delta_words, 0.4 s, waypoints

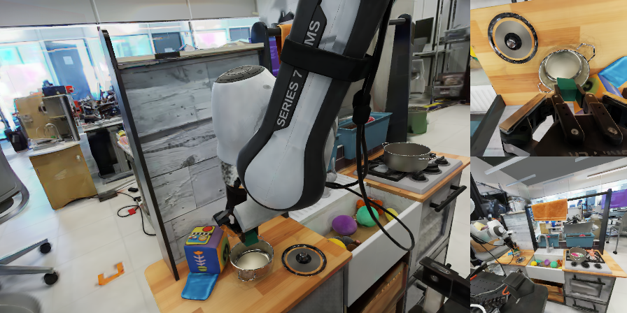R -20 338 448, -7 96 27, -89 7 -46, 29. Camera 538, -5 33 94, 99 14 0

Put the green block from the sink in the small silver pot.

R right 1 down 17 tipaway 0 close 29
